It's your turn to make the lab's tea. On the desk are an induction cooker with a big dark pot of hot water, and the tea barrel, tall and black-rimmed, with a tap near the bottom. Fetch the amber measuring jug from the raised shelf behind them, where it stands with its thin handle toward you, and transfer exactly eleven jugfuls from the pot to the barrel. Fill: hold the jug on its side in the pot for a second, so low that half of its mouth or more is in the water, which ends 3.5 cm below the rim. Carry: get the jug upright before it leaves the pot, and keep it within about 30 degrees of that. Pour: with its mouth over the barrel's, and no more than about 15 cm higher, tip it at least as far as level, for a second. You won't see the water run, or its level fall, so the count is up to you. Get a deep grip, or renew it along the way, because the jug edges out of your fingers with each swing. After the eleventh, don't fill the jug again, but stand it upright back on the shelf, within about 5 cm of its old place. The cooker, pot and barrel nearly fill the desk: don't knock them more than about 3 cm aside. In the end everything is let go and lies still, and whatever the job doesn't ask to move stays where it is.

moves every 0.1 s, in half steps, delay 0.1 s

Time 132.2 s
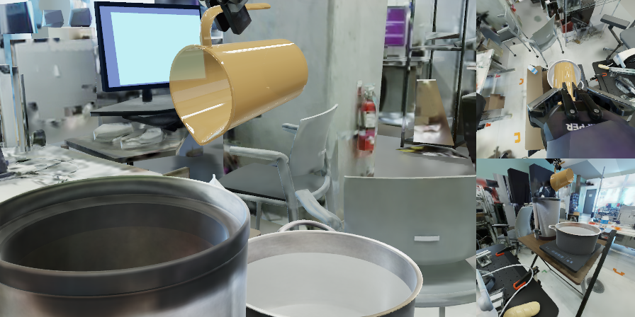C515 R501504394537577552571513430016e587470324

R542530548491526509490
R549536555491530509490
R536532542491524509490
R529550535491524509490
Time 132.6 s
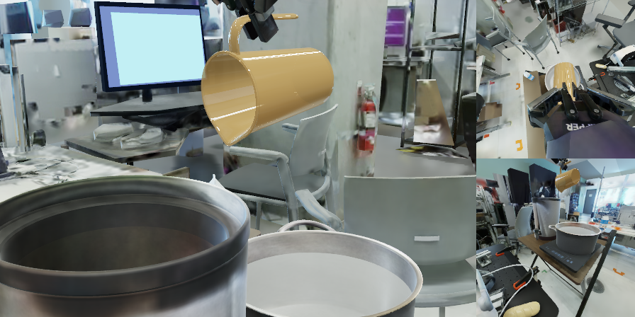C515 R508507402541579546563512423016e588471328

R522568526491526509490
R520584526491528509490
R512570519493522507490
R510576519493520507490
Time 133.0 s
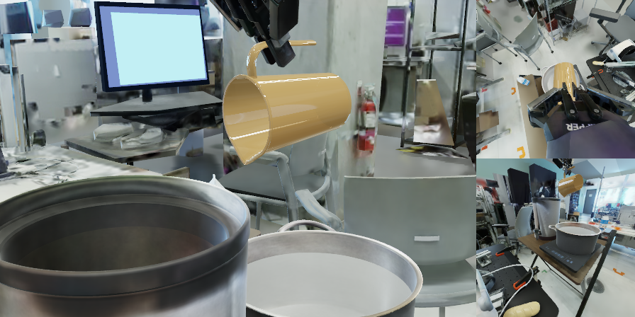C515 R512516406545580538555509417016e588473331

R508582517493520509490
R508592519493520509490
R507574515495516508490
R510578517495518508490
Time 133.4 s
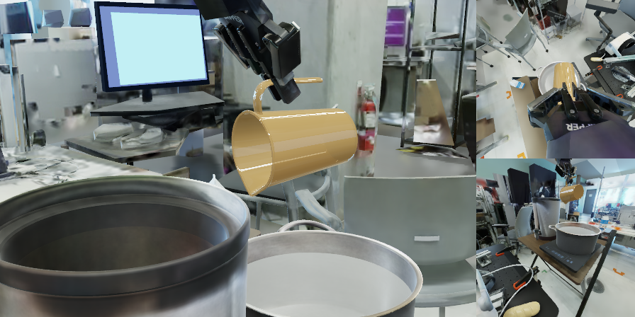C515 R514526409547582533549507413016e587476335

R512584517495520510490
R516594522495522510490
R514574517497518508490
R520574522495522508490
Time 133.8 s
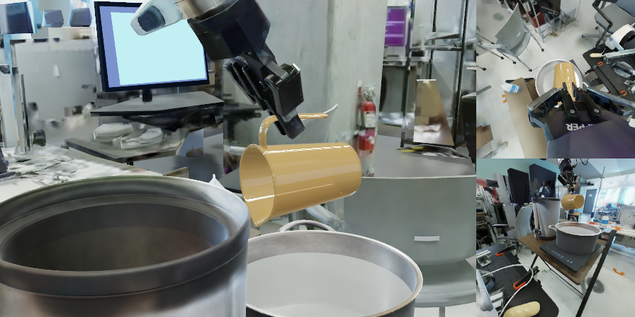C515 R516537413549583527542505409016e587479338

R524574526495524510490
R529582533493528509490
R522564528495522510490
R522570528495522510490
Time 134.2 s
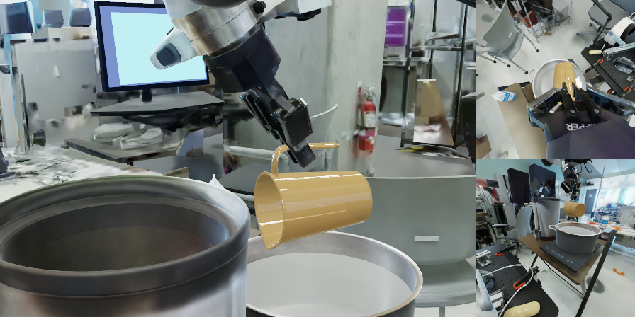C515 R521546417552583521533503406016e588483342

R518574528495524512490
R519582530495528512490
R512566523495522512490
R508574521495522510490
